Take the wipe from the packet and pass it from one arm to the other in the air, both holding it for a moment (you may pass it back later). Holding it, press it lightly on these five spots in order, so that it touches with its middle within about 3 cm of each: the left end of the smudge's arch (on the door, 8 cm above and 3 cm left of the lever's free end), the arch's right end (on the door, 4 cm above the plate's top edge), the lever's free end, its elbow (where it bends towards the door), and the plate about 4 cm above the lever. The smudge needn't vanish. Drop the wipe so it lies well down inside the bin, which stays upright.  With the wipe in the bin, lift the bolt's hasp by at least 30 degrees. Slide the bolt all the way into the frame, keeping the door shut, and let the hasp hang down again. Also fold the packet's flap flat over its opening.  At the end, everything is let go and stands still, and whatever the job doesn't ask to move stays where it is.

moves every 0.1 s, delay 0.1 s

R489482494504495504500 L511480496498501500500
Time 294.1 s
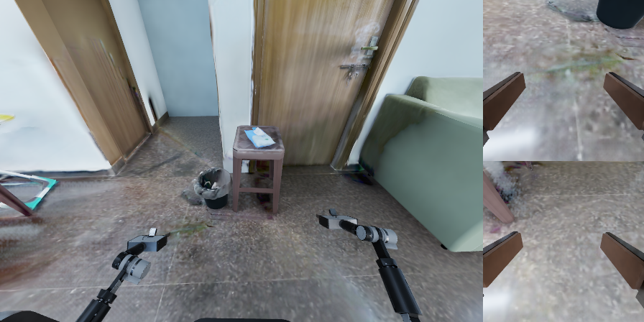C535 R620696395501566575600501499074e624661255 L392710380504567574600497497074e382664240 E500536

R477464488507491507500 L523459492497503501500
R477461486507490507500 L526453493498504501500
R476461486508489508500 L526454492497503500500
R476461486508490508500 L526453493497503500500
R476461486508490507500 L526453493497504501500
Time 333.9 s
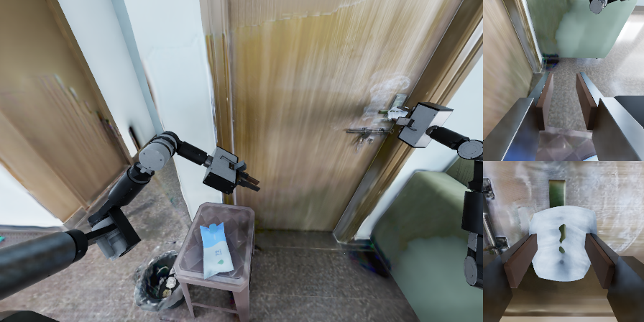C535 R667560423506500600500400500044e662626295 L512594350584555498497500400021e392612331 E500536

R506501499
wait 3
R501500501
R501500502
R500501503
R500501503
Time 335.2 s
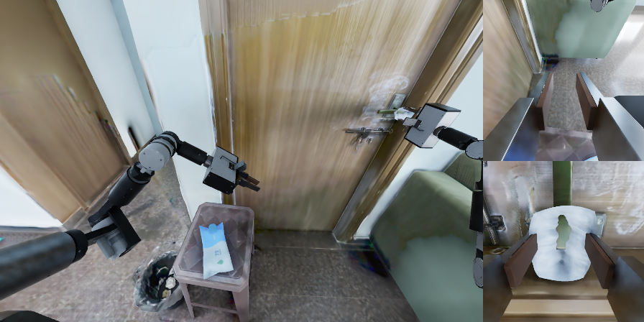C535 R673561423507500600500400500044e666625293 L513596348584555498497500400021e393613329 E500536

R500500500
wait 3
R500500501
hold
R500489496
R500478491
R500469495
R500464501
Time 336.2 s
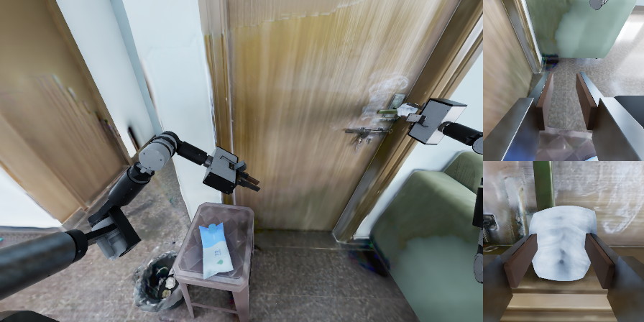C535 R673555421506500600500400500044e666623295 L513596348584555498497500400021e393613329 E500536

R500479501
R500495500
hold
hold
R502500511e492498508
R502501531e477495522
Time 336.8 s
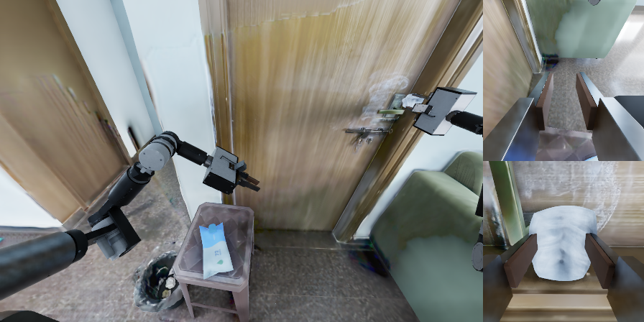C535 R673548422507500600500400500044e666618300 L513596348584555498497500400021e393613329 E500536

R499502533e474494523
R497502516e487498511
R498500503
hold
hold
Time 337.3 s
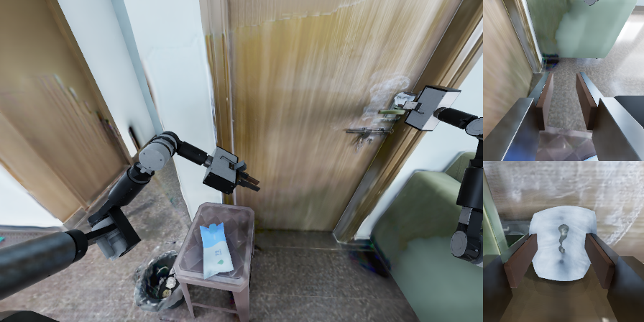C535 R673547433506500600500400500044e658615308 L512594350584555498497500400021e392612331 E500536

hold
R500500501
R500500502
R500501502
R500501502
R500500502
R500500502
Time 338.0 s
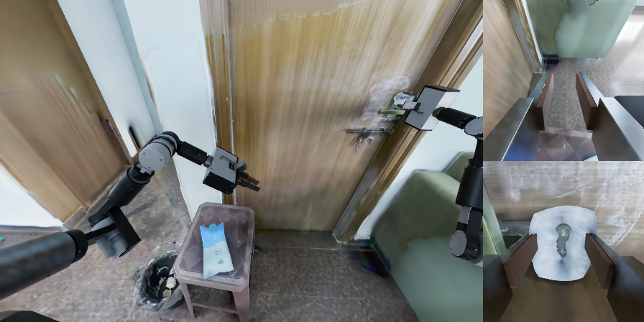C535 R673547434507500600500400500044e657614308 L512594350584555498497500400021e392612331 E500536

R500500502e493501504
R500500503e492501504
R500500500
R500500500
hold
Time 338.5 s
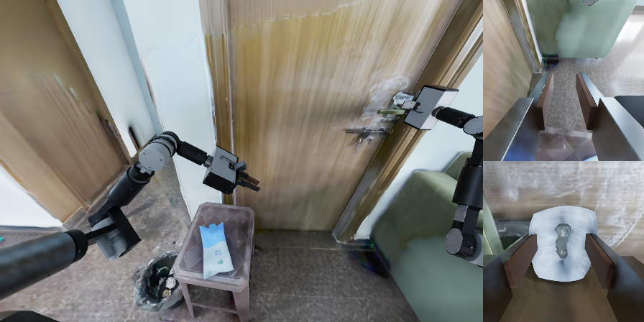C535 R672547435506500600500400500044e656614309 L512594350584555498497500400021e392612331 E500536

R500500500
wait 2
R500500501
R496490486
R493480471
R488476465
R482473463
R479471463
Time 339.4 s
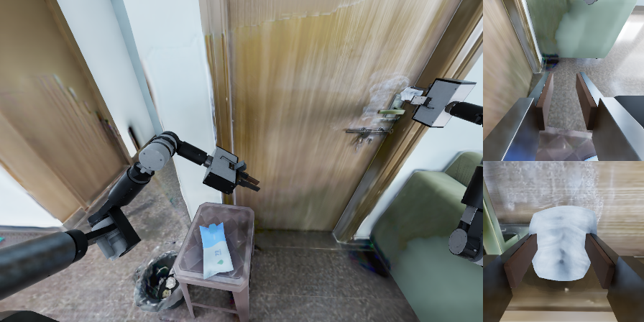C535 R667539422506501600500400501044e657614309 L512594350584555498497500400021e392612331 E500536

R477471463e494490509
R488483480e493495507
R498495497
hold
hold
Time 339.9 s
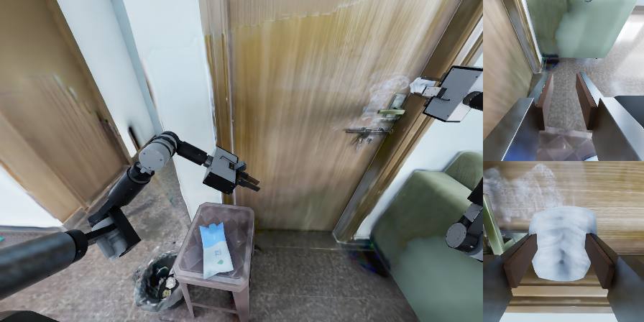C535 R660530411506500600500400500044e656611311 L512594350584555498497500400021e392612331 E500536

R493506502499498501490e498502500
R474522509496493504490e491509500
R449544516492486508490e482517500
R425564517488480511490e473526498
R406578511485475515490e465533495
R389586500482471520490e458538491
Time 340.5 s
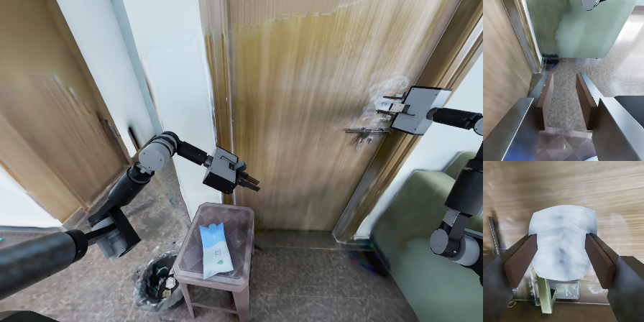C535 R639548417485511598510401512044e649618311 L512594350584555498497500400021e392612331 E500536

R378588484480469523490e452541485
R373584465478467525490e447543478
R375574448477467528490e444542472
R383558435476468531490e442540465
R396542427476469532490e442535461
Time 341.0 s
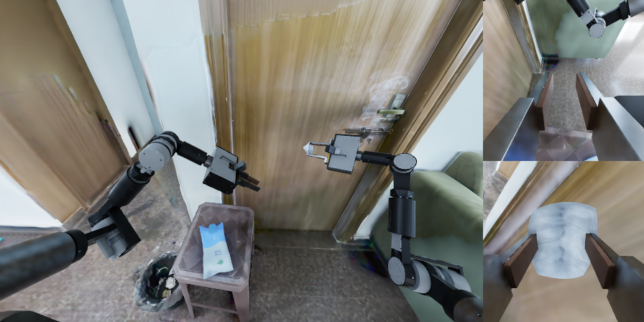C535 R566596401420519557530430565044e619641300 L512594350584555498497500400021e392612331 E500536

R412525424477472533490e442530457
R430512426478475533490e445525454
R447502434480477532490e449518455
R463496444482481529490e454511459
R475492455484485526490e460507462
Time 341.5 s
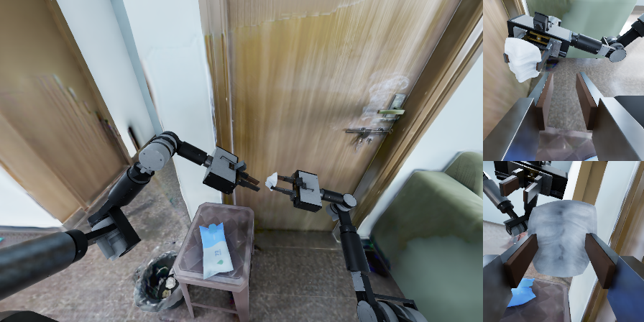C535 R526605362404472510516480597044e590656277 L513595348584555498497500400021e393613329 E500536

R485492466487488522490e469504469
R491494477491492515490e478501477
R495497488495496509490e487500487
R498500496498499503490e495500495
hold
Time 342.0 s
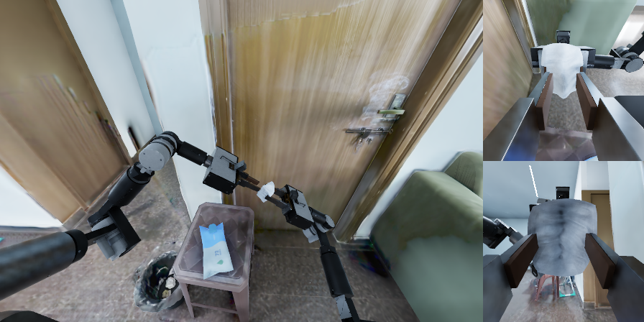C535 R519602349416446503503500600044e576657265 L513595348584555498497500400021e393613329 E500536

hold
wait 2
R492492500
R483484501
R485486500
R489490500e508502504
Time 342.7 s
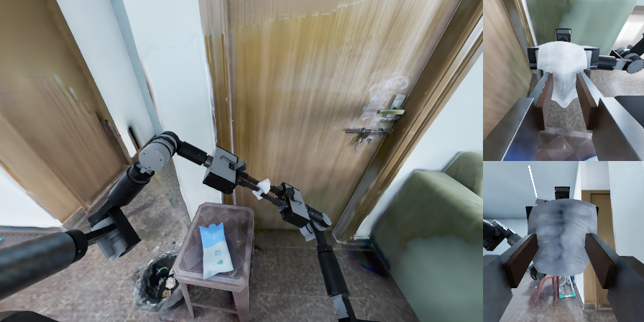C535 R515599349416446503503500600044e574657265 L513595348584555498497500400021e393613329 E500536

R494495500e512504504
hold
hold
hold
L500500500500500500479
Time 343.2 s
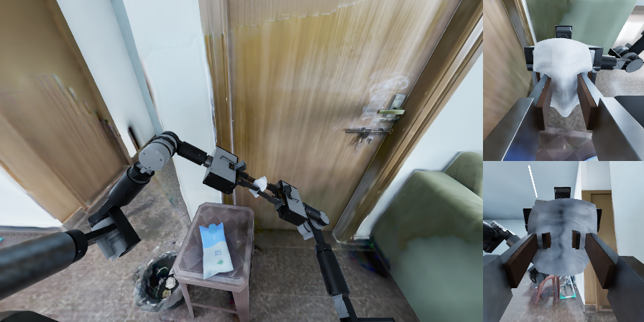C535 R512596349416446503503500600044e576657265 L513595348584555498497500400021e393613329 E500536

L500500500500500500479
L500500500500500500490
L500500500500500500490
L500500500500500500490
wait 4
R500500500500499500531
R500500500500499500531
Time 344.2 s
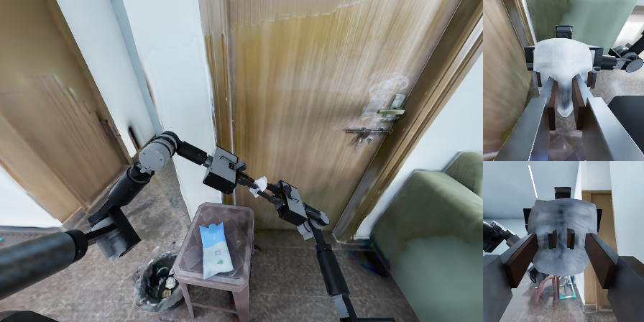C535 R512596349416446503503500600052e576657265 L513595348584555498498500400010e392613330 E500536

R500500500500500500513
hold
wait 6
L479487500
L459474501
L454471502
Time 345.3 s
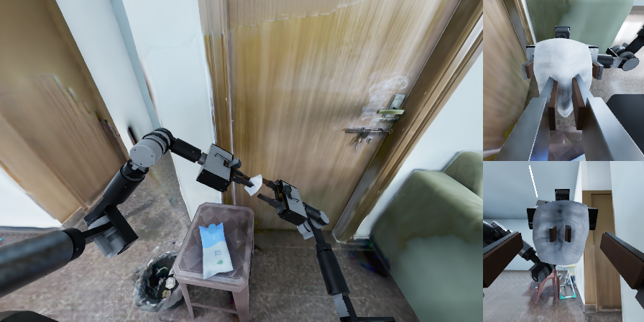C535 R513596349416446502503500600074e576657266 L507591348584555497497499400010e388611330 E500536

L454470501
L454470501
L455470502
L455470502
L455470501
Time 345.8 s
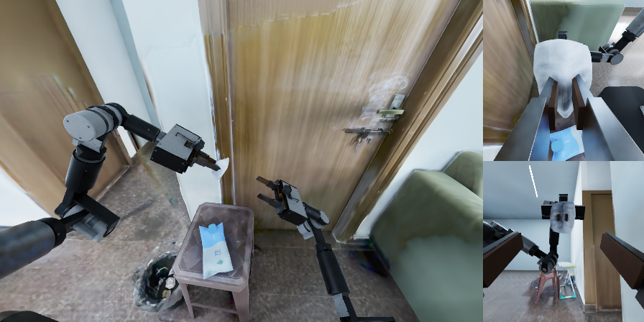C535 R512596349416446502503500600074e576657266 L481575349584555497497499400010e372602332 E500536

L474483502e489493500
L494496501e502502500
hold
hold
hold
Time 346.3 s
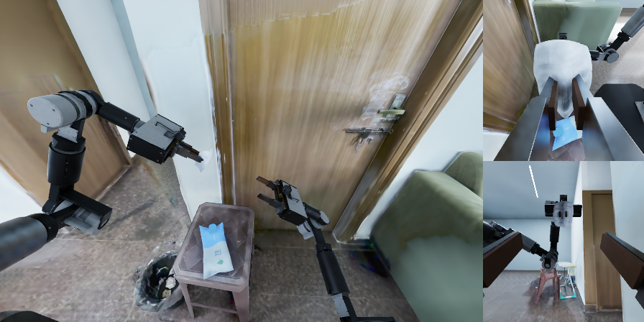C535 R512596349416446502503500600074e576657266 L472569349584555498498500400010e367600332 E500536

L499504507500499499490e501505498
L494514525498494498490e503519494
L486531547495488497490e505535487
L476552564493484497490e507549479
L462580572490480498490e508560469
L449609568487477501490e510566459
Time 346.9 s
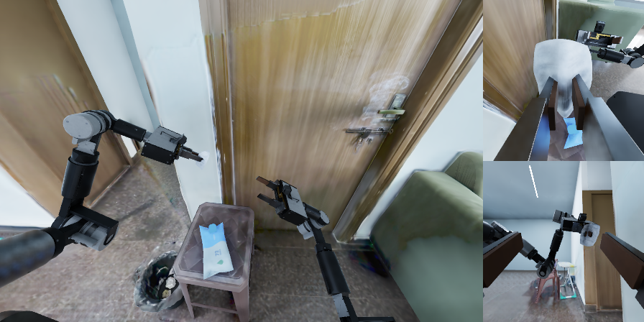C535 R512596349416446502503500600074e576657266 L463587374585552512518492402011e369615325 E500536

L436639553483476505490e512567450
L425664528479476509490e513566440
L457597505487487506490e507536464
L455605485486489507490e507533460
L428658462478485513490e511544439
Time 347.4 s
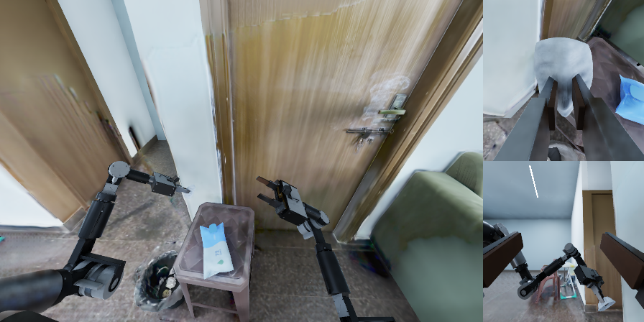C535 R512595350416446502503500600074e576656267 L432652394571566525555471421011e373644302 E500536

L457600466485491508490e507527460
L461588453485493507490e507521461
L441624421478491512490e510527445
L447614407478493511491e509523444
L463579422483496508491e507515458
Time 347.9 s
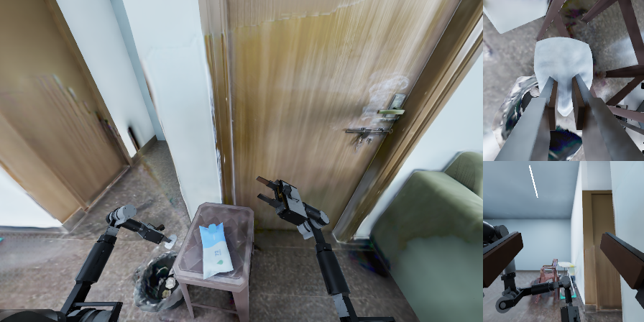C535 R512596349416446502503500600074e576657266 L401719363550586509575462446010e378660275 E500536

L480543452490498505491e504508476
L494515482497500502491e502503491
L499502497
hold
hold
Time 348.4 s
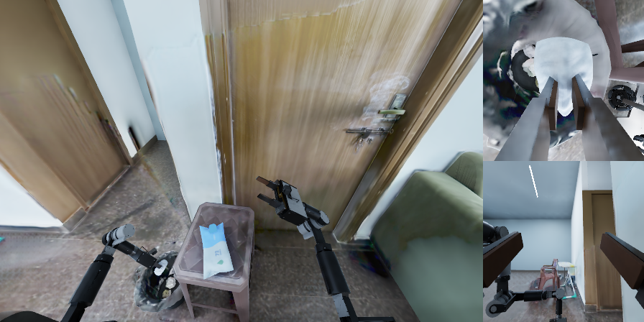C535 R512595350416446502503500600074e575656267 L393734347544590499579461453010e379663265 E500536

hold
L500501500500500500531
L500501500500500500531
L500500500500500500514
hold
hold
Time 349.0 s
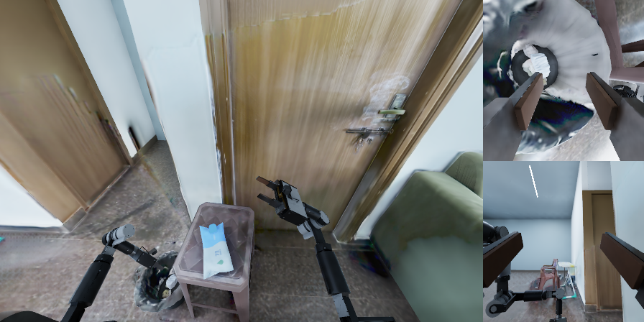C535 R512595350416446502503500600074e575656267 L393734347544590499579461453040e379663265 E500536

hold
L506476500500500500534
L512453500500500500534
L514448502501500500512
L514447502
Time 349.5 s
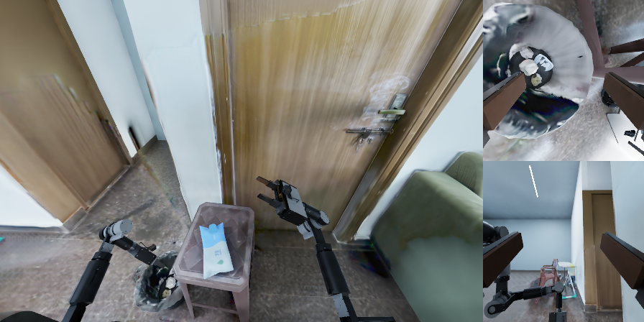C535 R512595350416446502503500600074e575656267 L395724346544590499579461453074e381663265 E500536

L514446503
L514447502
L513447502
L513447502
L514447503
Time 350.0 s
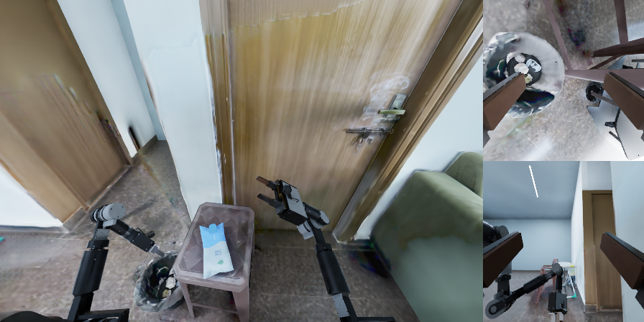C535 R512595350416446502503500600074e575656267 L403691346544590499579461453074e389661274 E500536

L514447503
L514446502
L514446502
L509470503
L503493504
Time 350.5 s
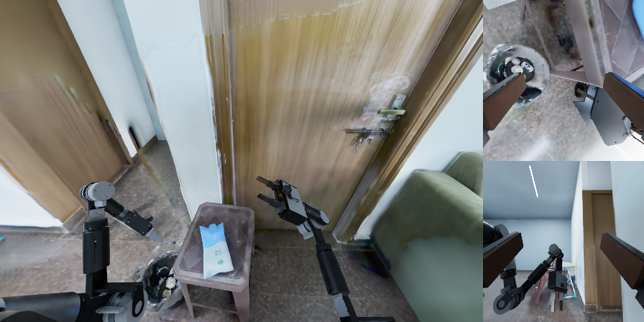C535 R512595350416446502503500600074e575656267 L410665346544590499579461453074e397654288 E500536

hold
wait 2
L518491507501500493500e512496504
L556469521506501477500e537487511
L579448528509502467500e553480514
L562453519506502474500e542482511
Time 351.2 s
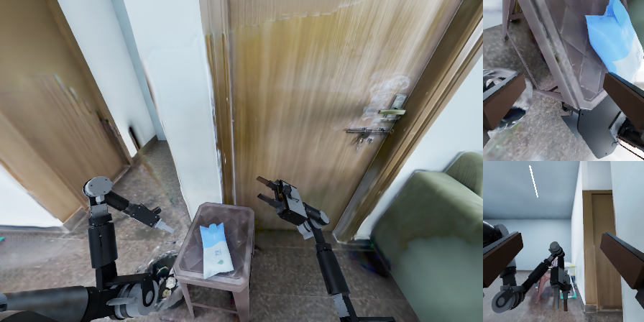C535 R512595350416446502503500600074e575656267 L427654352564577503567446449074e406650292 E500536

L525479507502501489500e518492505
L504497501
hold
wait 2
L505502502498499498500e498502499
L518506506491498493500e491505497
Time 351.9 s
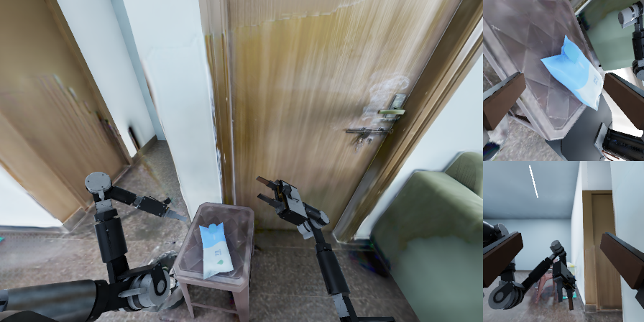C535 R512595350416446502503500600074e575656267 L438645355576564504556437447074e415646294 E500536

L530510507481497487500e484509495
L536513505474495483500e481510492
L534513503471494483500e480511491
L526510501473495486500e482509492
L515507500482497491500e489506495
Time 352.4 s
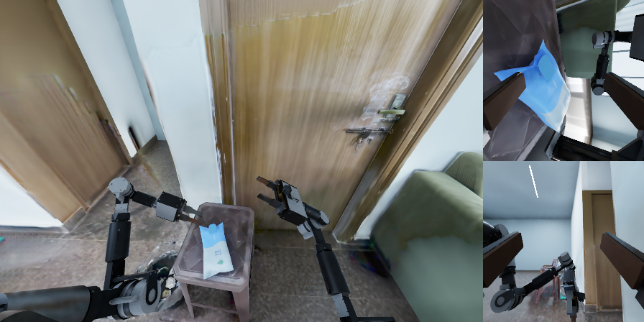C535 R512595350416446502503500600074e575656267 L455650358591540490538409485074e407650291 E500536

L505504500494499497500e497502497
hold
hold
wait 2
L504504501
L509507503
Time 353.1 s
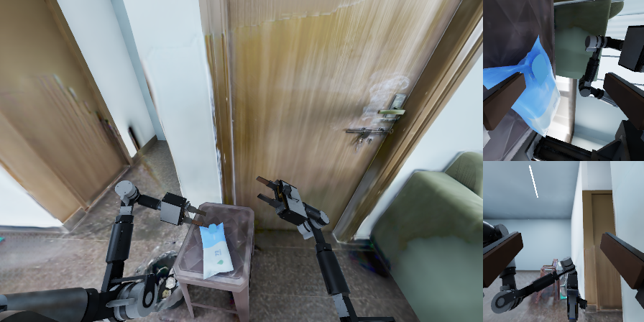C535 R512595350416446502503500600074e575656267 L458652359593534487534406495074e405652290 E500536

L510508503500499500500e489505495
L510508503e484507494
L509510501
L506506501
L507502502
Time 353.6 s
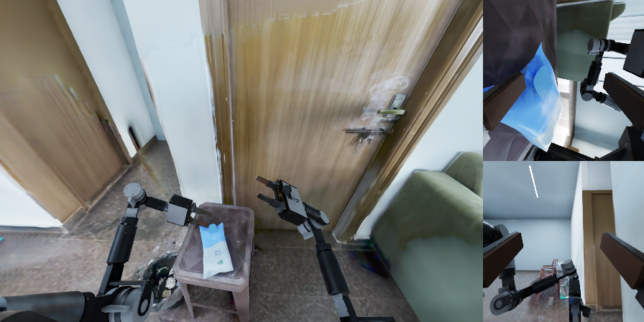C535 R512595350416446502503500600074e575656267 L464656360593534488534406496074e402653289 E500536

L511500504e488502501
L513500504e485502501
L508502502
L504493500
L503486499
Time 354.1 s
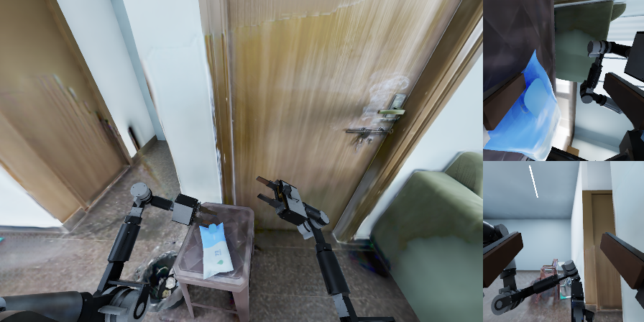C535 R512595350416446502503500600074e575656267 L469655361593534488534406496074e399653289 E500536

L504486496e489502500
L505486493e485503498
L504489488
L504489486
L504493486
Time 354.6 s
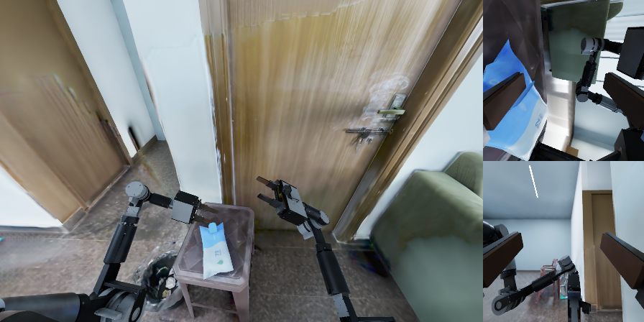C535 R512595350416446502503500600074e575656267 L471648357593534488534406496074e396654289 E500536

L505498487e490507490
L504499488e487506491
L502504488
L504506488
L504505488
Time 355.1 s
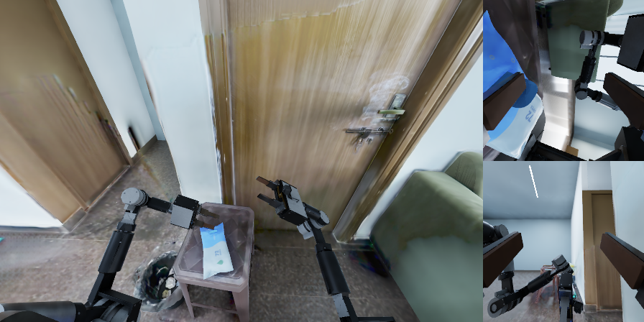C535 R512596349416446502503500600074e576657266 L474648349593534488534406495074e395658283 E500536

L503507490e491506489
L503510492e488506490
L501509493
L501509496
L501511498
